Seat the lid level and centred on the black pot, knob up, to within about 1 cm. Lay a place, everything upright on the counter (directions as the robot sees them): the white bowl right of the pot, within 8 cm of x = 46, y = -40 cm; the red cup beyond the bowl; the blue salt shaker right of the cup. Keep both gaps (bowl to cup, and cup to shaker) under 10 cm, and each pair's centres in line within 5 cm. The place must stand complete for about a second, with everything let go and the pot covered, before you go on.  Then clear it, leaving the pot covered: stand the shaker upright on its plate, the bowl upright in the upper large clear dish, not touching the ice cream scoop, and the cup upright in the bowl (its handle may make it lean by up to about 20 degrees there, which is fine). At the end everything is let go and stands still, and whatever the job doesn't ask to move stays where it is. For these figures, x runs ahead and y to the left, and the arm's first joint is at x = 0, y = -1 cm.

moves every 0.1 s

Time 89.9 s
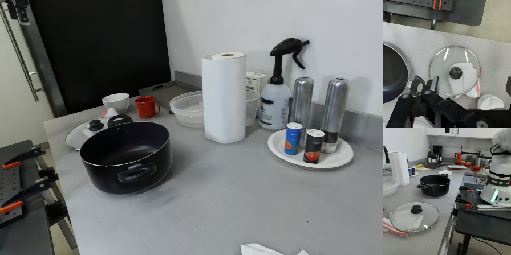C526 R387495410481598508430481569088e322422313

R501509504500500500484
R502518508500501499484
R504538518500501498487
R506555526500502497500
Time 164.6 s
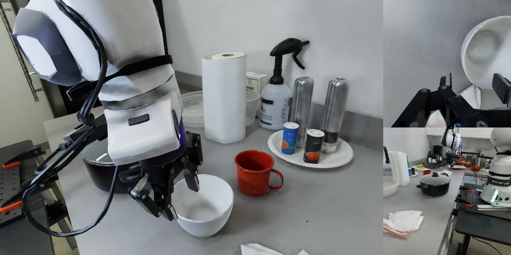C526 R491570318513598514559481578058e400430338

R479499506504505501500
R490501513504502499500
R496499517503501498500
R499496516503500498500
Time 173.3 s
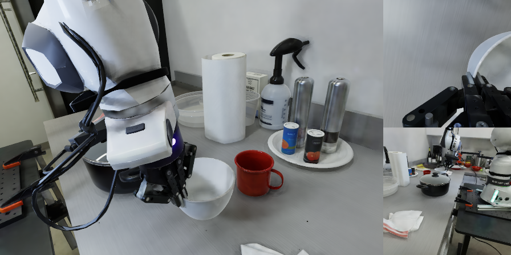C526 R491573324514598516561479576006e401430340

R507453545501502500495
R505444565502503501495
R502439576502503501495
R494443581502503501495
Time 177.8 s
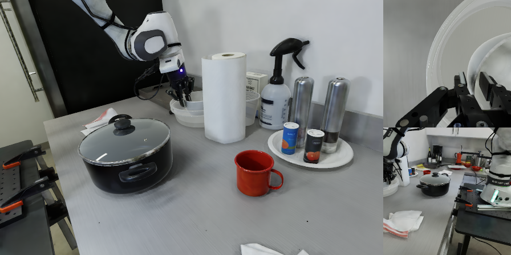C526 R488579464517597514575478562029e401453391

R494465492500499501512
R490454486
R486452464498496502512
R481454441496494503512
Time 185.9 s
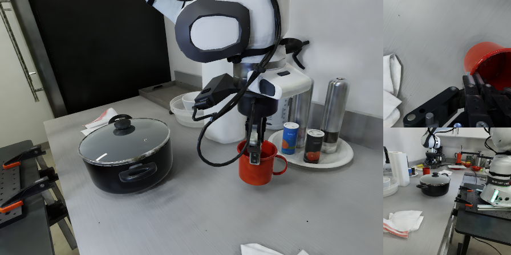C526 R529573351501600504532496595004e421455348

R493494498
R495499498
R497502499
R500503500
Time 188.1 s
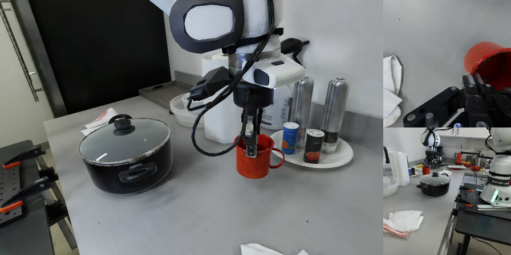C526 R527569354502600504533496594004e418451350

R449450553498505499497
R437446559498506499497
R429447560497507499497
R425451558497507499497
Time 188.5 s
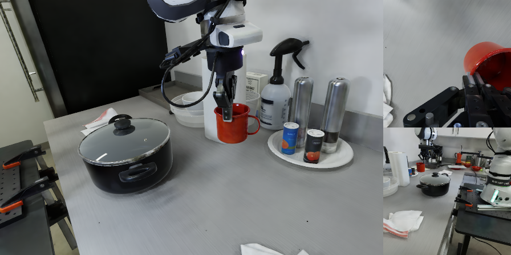C526 R518557372504600503537496593004e409440356

R424457557496508499497
R424462556496508498497
R426469557496509497497
R428474558496509497497
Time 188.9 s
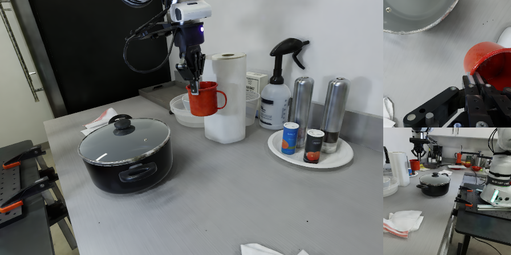C526 R497545396505600500544498590004e393427361

R433480562496509496497
R439484564496509496497
R451485570497509496497
R462485574497509496497
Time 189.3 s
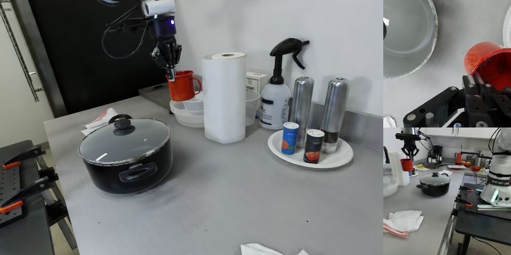C526 R481540419508600498552498586004e384423365

R480481576496509497497
R497476577495509497497
R517477579495509497497
R531482580495508497497
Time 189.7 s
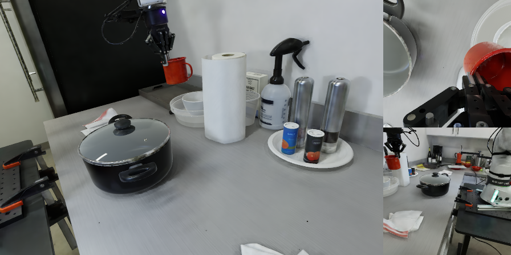C526 R476532444511599496558497581004e384427373

R537501573495508498497
R539518566495507498497
R535546552495507498497
R531566542495506499497
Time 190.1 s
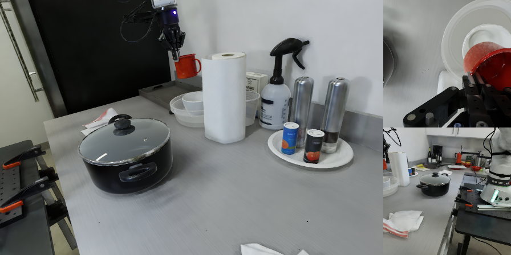C526 R484537463512599494563497578004e392440386

R523577527495506499497
R518579516495505499497
R514566509497504498497
R512551505498503497497
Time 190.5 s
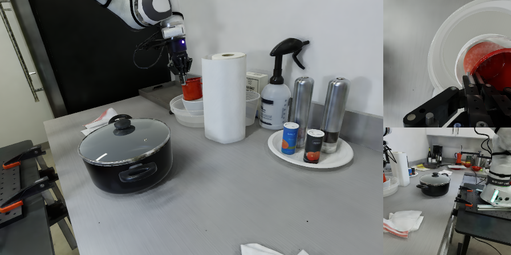C526 R487561468511599490565500576004e399456395

R509534503499502497497
R507523502499502497497
R506514501
R504511500
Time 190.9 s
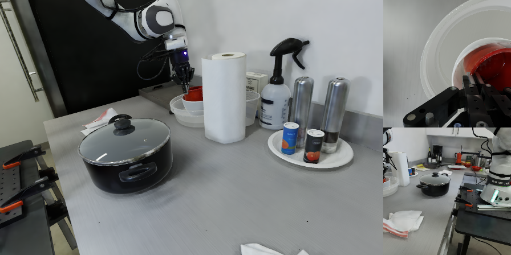C526 R489569468512599490566499575004e400461397

R503509500
R502509500
R502507500
R502505500
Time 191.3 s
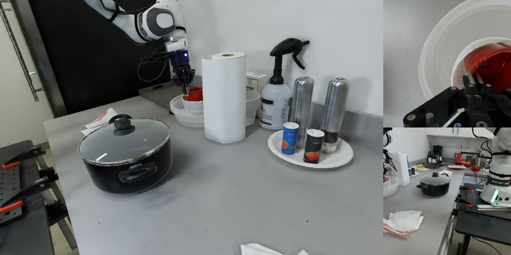C526 R489570468512599490566499575004e401462397

R501505500
R501505500
R501505500
R501505500
R501505500
R502504500
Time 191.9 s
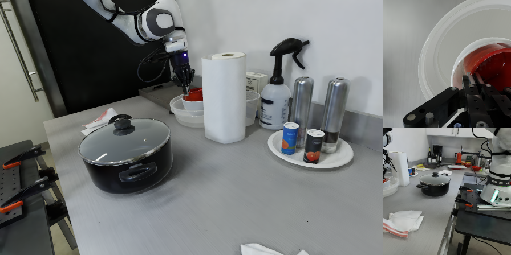C526 R489570469513599489567499574004e400462398

R502504499
R502503499
R501503499
R501503498
R501503498
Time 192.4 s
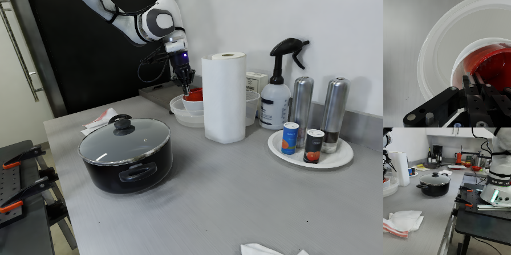C526 R489570469514598489567499574004e400463398

R500501499500499501525
R499499500500499501525
R499491500500499501523
R499482500500499501514
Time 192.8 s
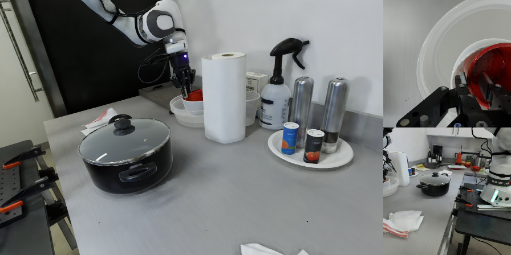C526 R489571469514598489567499574026e401463398

R498463499500499501540
R496447496500500501540
R484435485499500502540
R472427475499499502540
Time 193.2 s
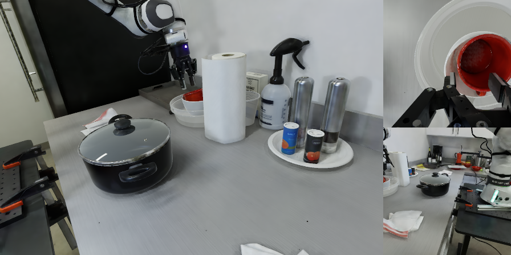C526 R491561470516598490567497574053e399459396

R464439469498499503539
R458453463498499503531
R460469464497499503522
R464479467498499503514
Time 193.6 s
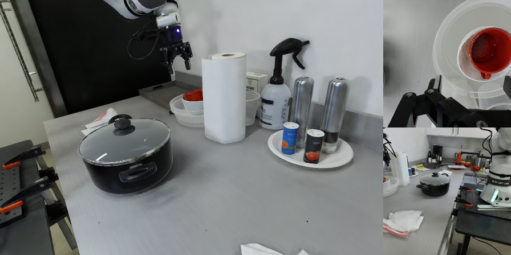C526 R486549466515598490567497574082e395447392

R472486474498499502505
R479490481
R484491485
R487492488
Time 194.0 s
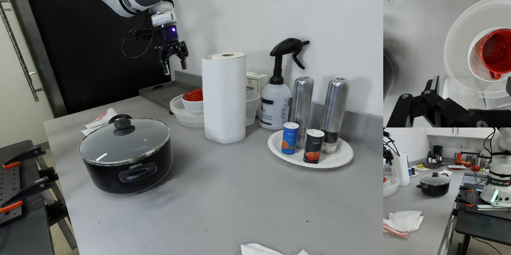C526 R482547462514598489567499574088e392443390

R489491489
R490490490
R490491490
R491494491
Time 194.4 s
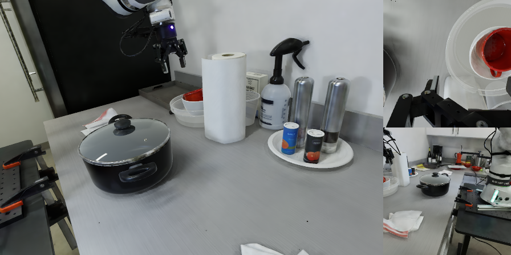C526 R480545461514598489567499574088e391441389

R493499493
R496503496
R499505499
R501504501
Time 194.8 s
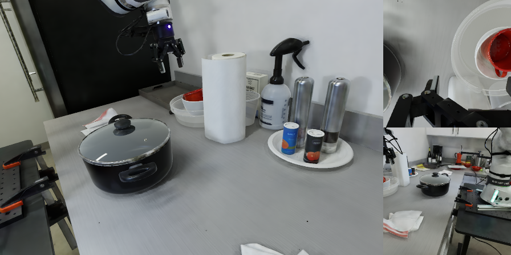C526 R478545459513598489567500574088e390439387

R502502502
R503501502
R503501502
R503501502
R502501502
R502501503
R502501503
R502501502
R503501502
R503501502
R502501502
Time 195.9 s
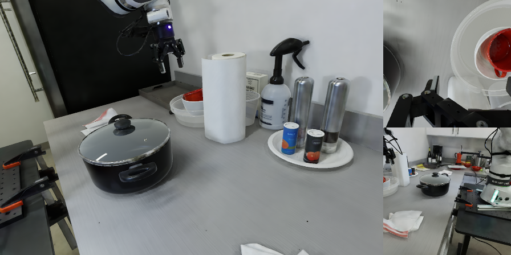C526 R479545460514598489567499575088e390439388

hold
hold
hold
hold
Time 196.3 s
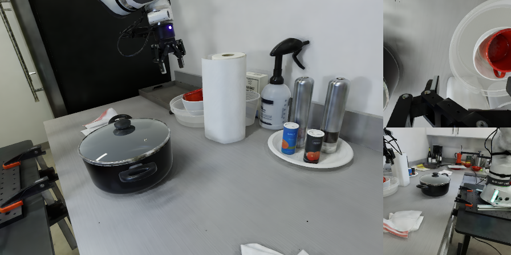C526 R479545460514598489567499575088e390440388

hold
hold
hold
R499499498
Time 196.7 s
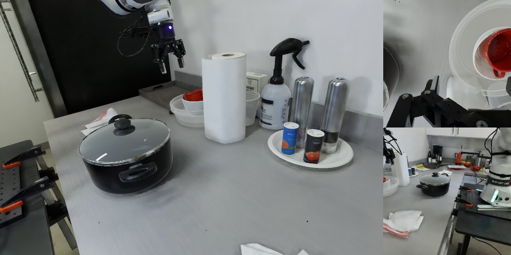C526 R479545460514598489567499575088e390440388

R499499498
hold
hold
hold
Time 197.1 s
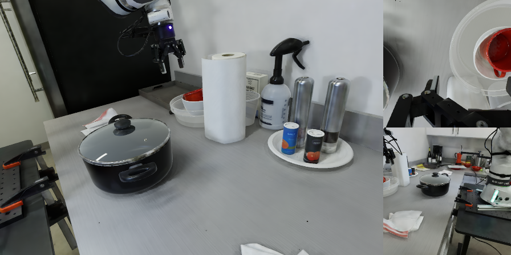C526 R479545460514598488567499574088e390440388

hold
hold
hold
hold
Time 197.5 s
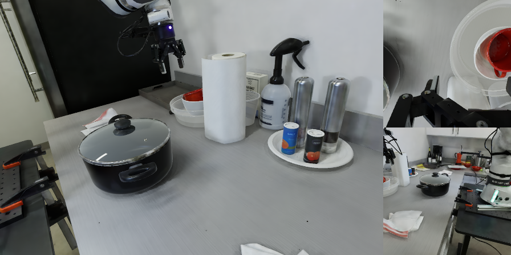C526 R479545460514598488567500574088e390440388

done
